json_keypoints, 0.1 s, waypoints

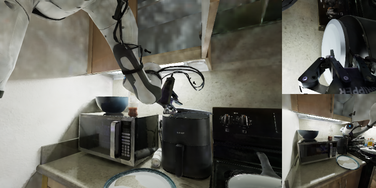R 736 -151 339, 74 -56 -38, -39 10 -91, 39. Camera -30 -286 359, 90 43 7, 43 -90 1
{"arm": {"points": [646.8, -84.3, 384.9, 747.2, -154.0, 366.5, 723.8, -148.1, 312.3]}}

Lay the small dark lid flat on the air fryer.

{"arm": {"points": [652.9, -86.0, 383.0, 754.3, -154.2, 364.2, 730.6, -148.1, 309.5]}}
